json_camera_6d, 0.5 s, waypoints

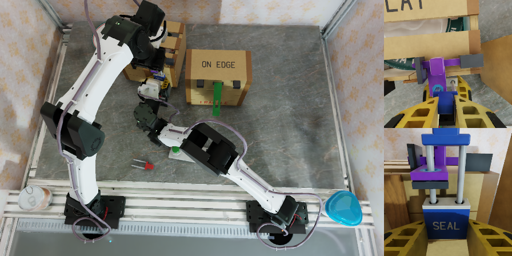R -117 -177 854, 24 -93 27, 97 23 -9, 37. L -119 -209 762, 10 0 100, 97 23 -9, 15. Camera 844, -1 -32 -95
{"right": {"position": [-0.117, -0.177, 0.854], "rotation": [-0.025, -0.289, -0.957, 0.969, 0.228, -0.094], "gripper": 0.037}, "left": {"position": [-0.119, -0.209, 0.762], "rotation": [0.226, -0.974, -0.019, 0.969, 0.227, -0.094], "gripper": 0.015}}

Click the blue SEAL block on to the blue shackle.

{"right": {"position": [-0.117, -0.178, 0.850], "rotation": [-0.027, -0.289, -0.957, 0.969, 0.227, -0.095], "gripper": 0.000}, "left": {"position": [-0.119, -0.206, 0.773], "rotation": [0.227, -0.974, -0.015, 0.969, 0.227, -0.097], "gripper": 0.000}}
